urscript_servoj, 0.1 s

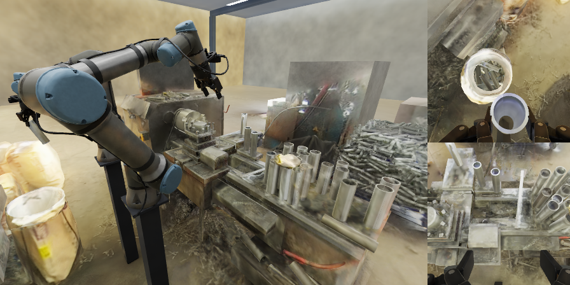R joints -73 -54 -110 -79 84 15, 370 -334 1352, 49 2 -87, 1 -100 -1, 88. L joints 56 -91 -109 -61 88 15, -347 689 1126, -11 14 -98, 76 64 0, 44. Camera -240 -1058 1496, 60 71 -37, 76 -64 0
servoj([-1.2662, -0.9366, -1.9228, -1.3724, 1.4627, 0.2638]) # right
rq_move(0) # right
servoj([0.9733, -1.5946, -1.9067, -1.0649, 1.5419, 0.2671]) # left
rq_move(126) # left

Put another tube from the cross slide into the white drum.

servoj([0.9781, -1.6313, -1.9036, -1.0314, 1.5422, 0.2661]) # left
rq_move(241) # left
